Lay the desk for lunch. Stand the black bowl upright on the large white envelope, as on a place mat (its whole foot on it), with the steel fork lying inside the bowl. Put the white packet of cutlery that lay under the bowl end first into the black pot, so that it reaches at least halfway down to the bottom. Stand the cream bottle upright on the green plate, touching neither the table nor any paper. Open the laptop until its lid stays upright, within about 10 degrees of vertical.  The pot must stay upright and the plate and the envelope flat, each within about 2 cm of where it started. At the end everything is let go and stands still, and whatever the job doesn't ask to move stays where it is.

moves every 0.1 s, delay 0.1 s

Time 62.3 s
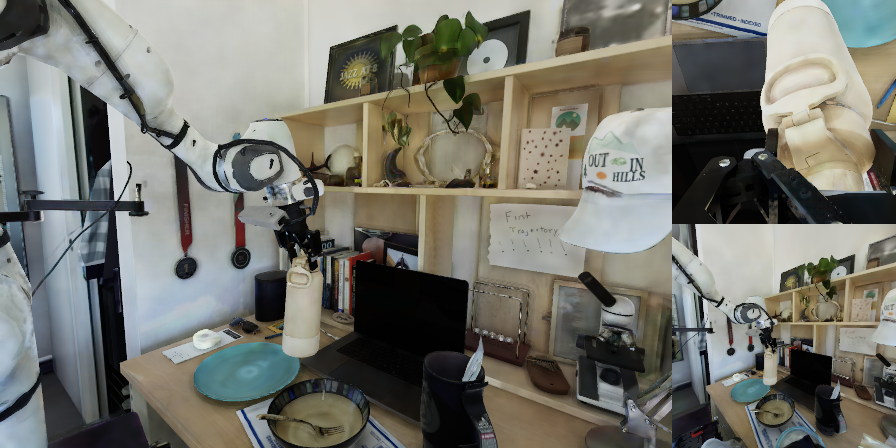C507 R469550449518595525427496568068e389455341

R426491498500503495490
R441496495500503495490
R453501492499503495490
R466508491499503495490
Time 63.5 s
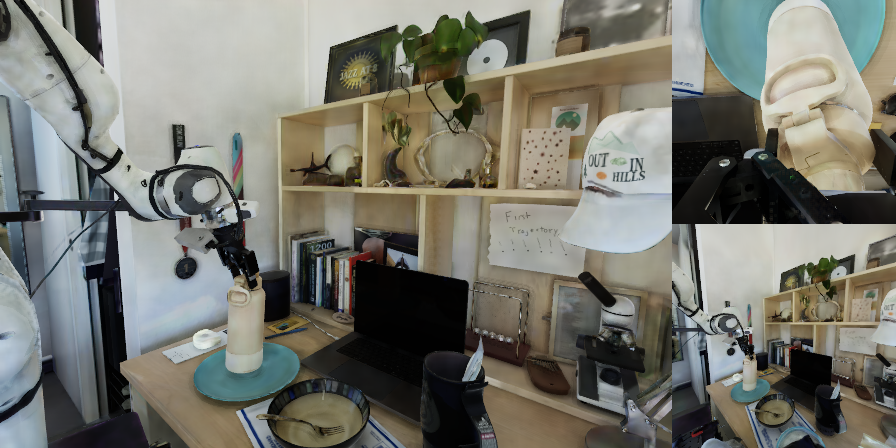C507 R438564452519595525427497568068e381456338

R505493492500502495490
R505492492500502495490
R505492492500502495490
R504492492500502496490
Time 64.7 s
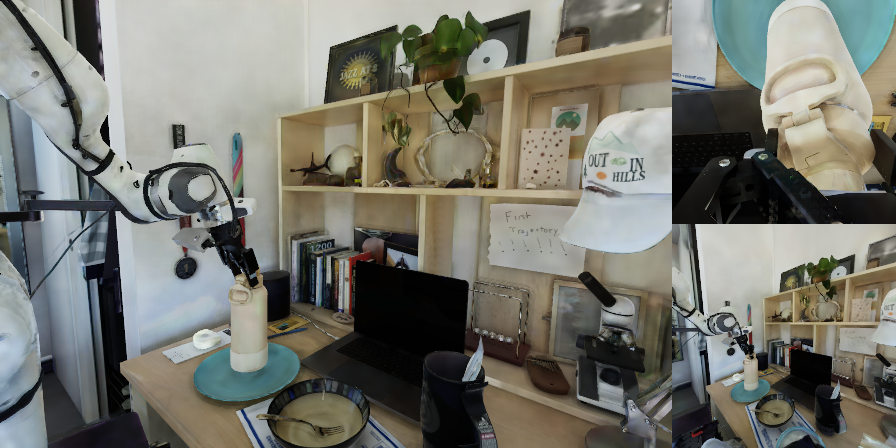C507 R440562450524594525429500570068e378456335

R500507501501500500490
R500512501502500499490
R500515502503500499490
R501516503504499499490
R501515504503499499490
R501514505
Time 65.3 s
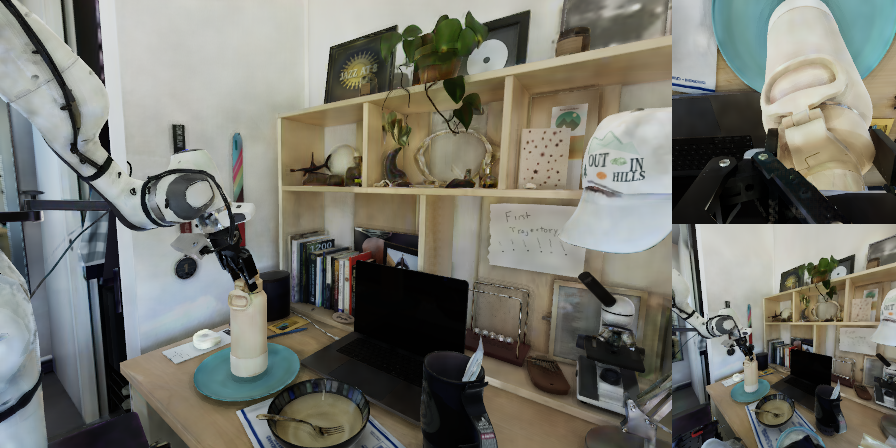C507 R439566449525593526429500570068e378456336

R501510506
R501506507
R501504507
R501503507
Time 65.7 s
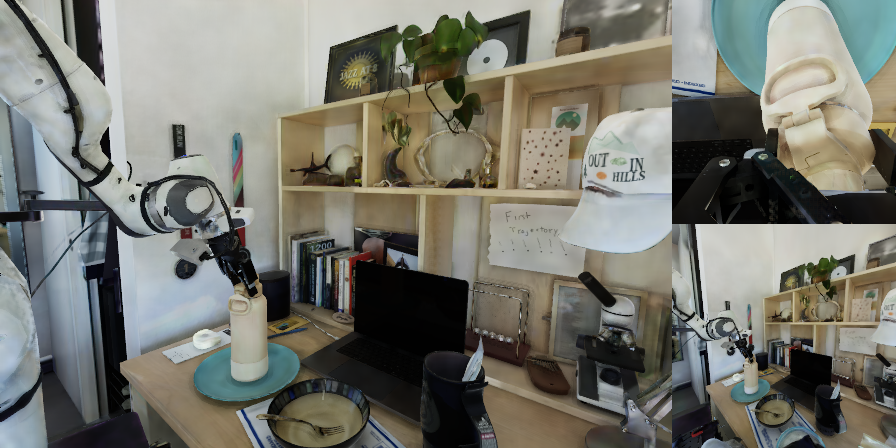C507 R439568449525593526429500570068e378456337

R501502507502499500521
R501502507502499500521
R501503506502500500521
R500504503500500501514
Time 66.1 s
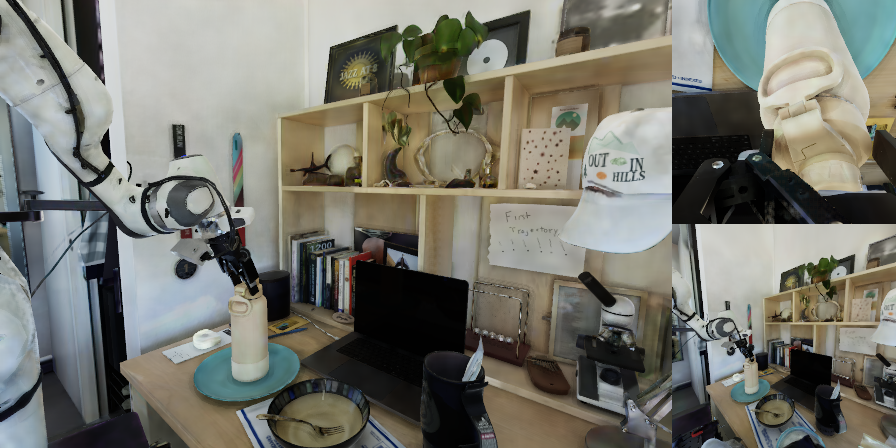C507 R440567450526592528428499570078e379456337

R499507500499500502506
R498507499
R499505499
R499503500
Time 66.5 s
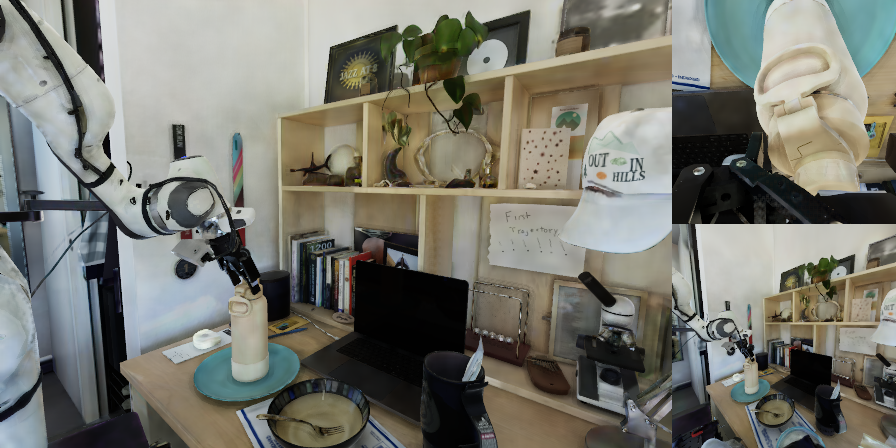C507 R440568451526593528428499570088e379456338

hold
hold
hold
hold
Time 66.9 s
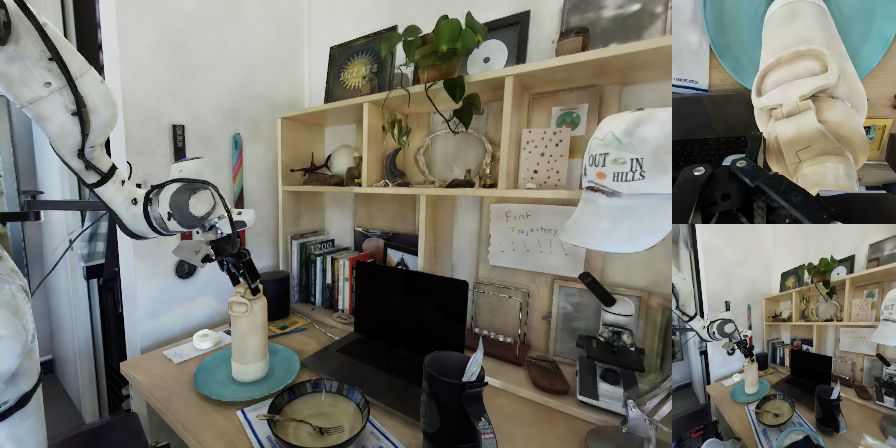C507 R440568451525593528428498570088e380456338

R498491496
R495484494
R490470490
R485457485
R483450481
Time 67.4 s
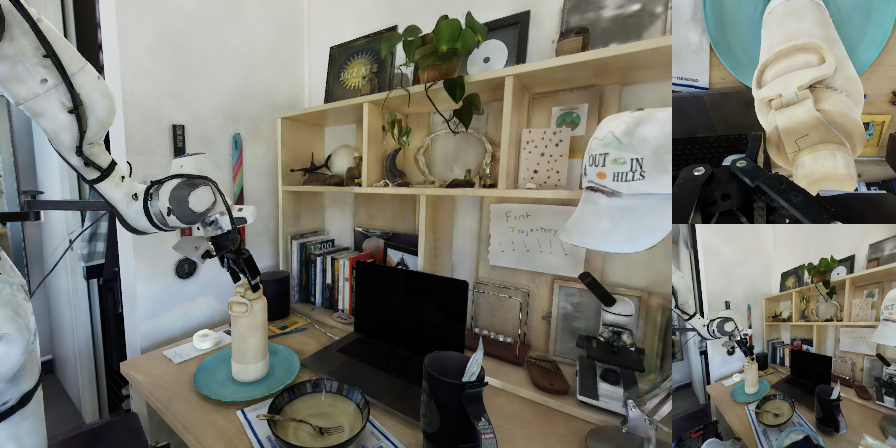C507 R439564451524593528429498570088e378457335

R482448479
R483455479
R485462480
R488474484
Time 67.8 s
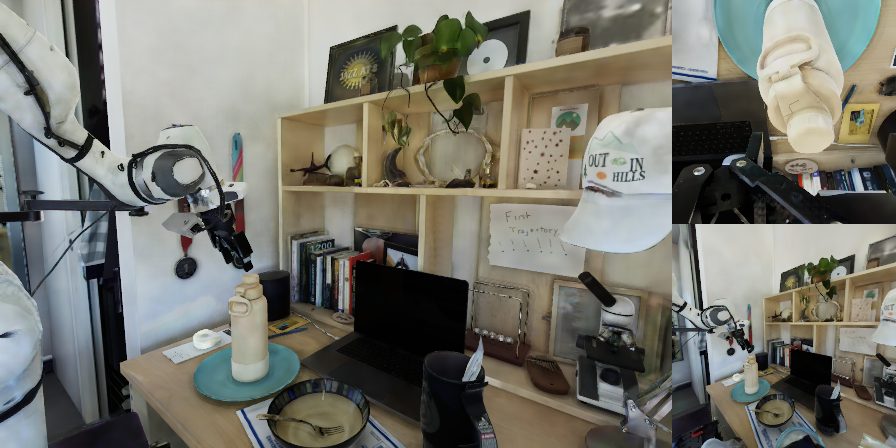C507 R436550447526593528429498571088e372459325

R490482487
R493490490
R494495492
R495498494
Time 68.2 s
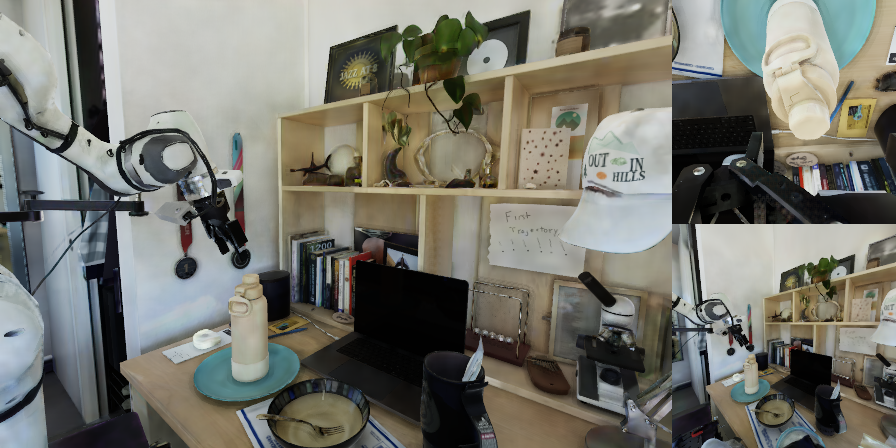C507 R435546445526592528429498571088e369460321

R495499494
R495499494
R495498495
R497498496
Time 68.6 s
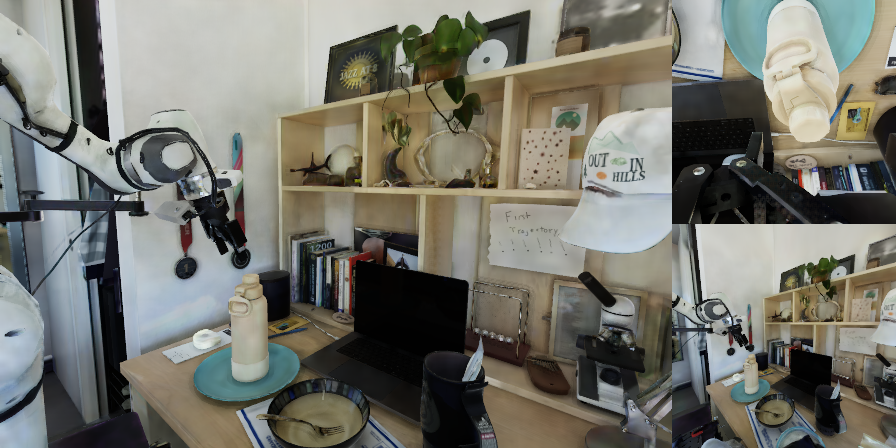C507 R434545444525593528429498570088e369460320

R498498497
hold
hold
R500502499
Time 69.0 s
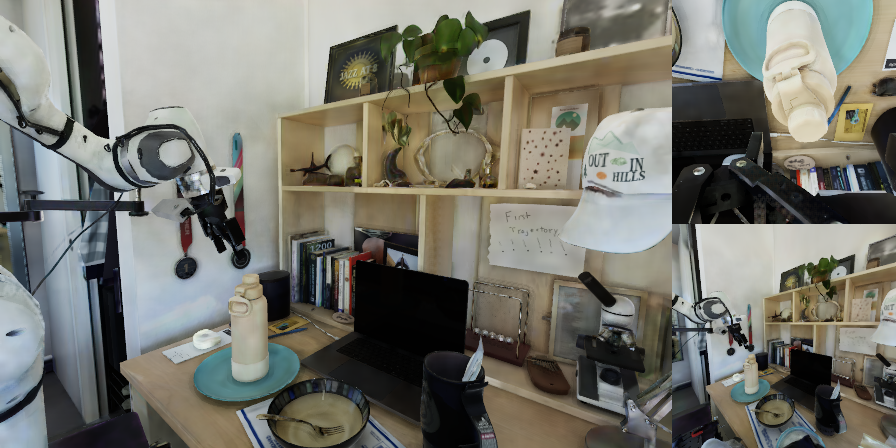C507 R433544444525593528428498570088e368461319

R500503500
R500502500
hold
hold
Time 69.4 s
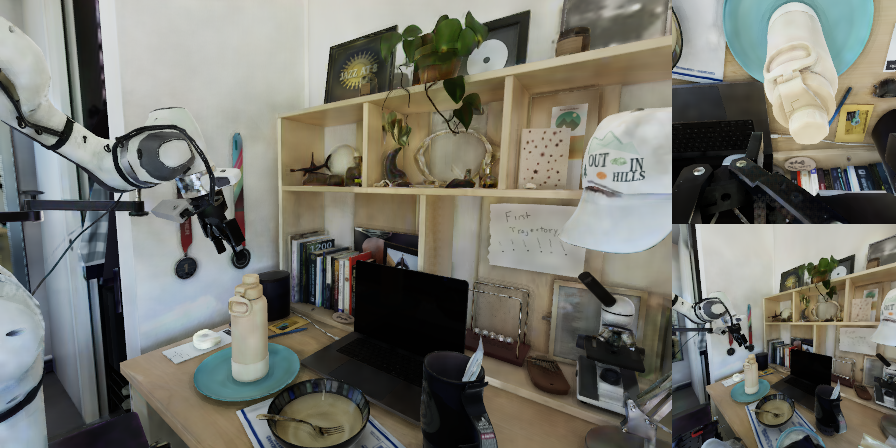C507 R433545443525593527428498570088e368461319

hold
hold
hold
hold
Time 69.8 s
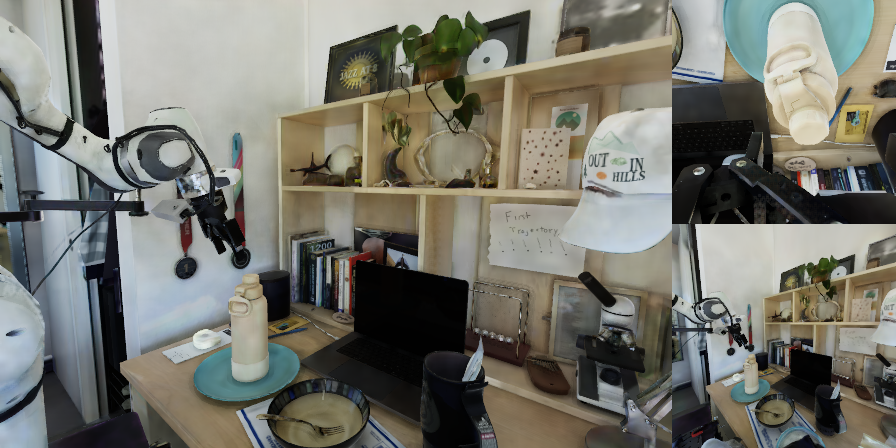C507 R433545443525593527428498570088e368461319

hold
hold
hold
hold
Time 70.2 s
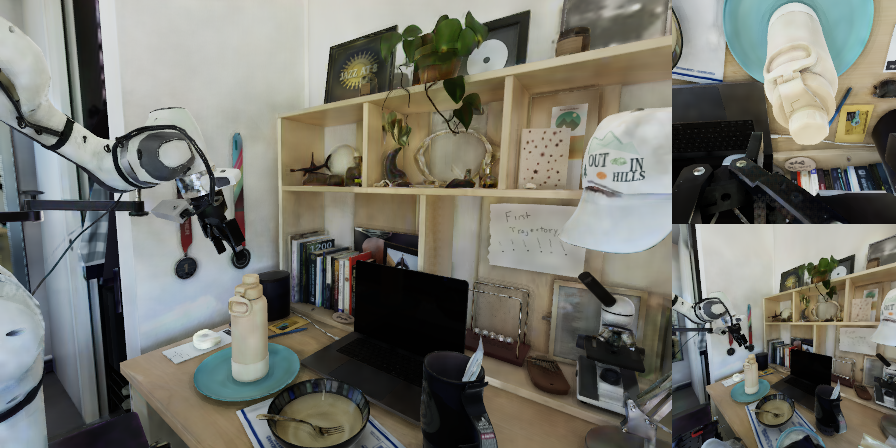C507 R433545443525593527428498570088e368461319

hold
hold
hold
hold
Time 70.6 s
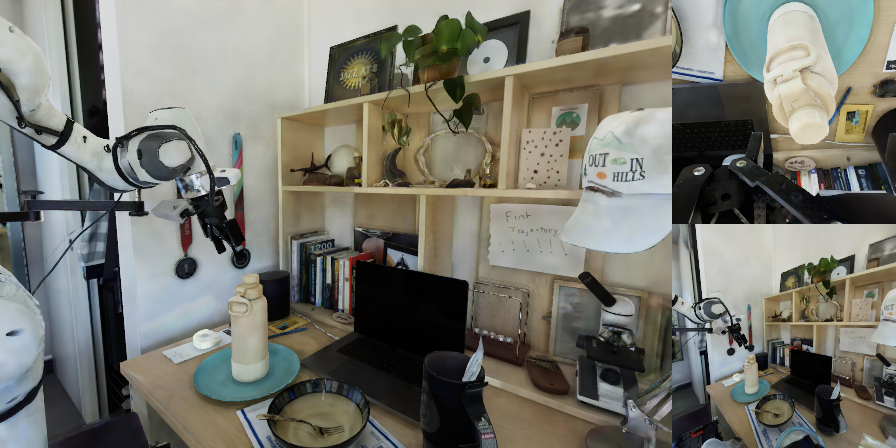C507 R433545444525593528428498570088e368461319

done
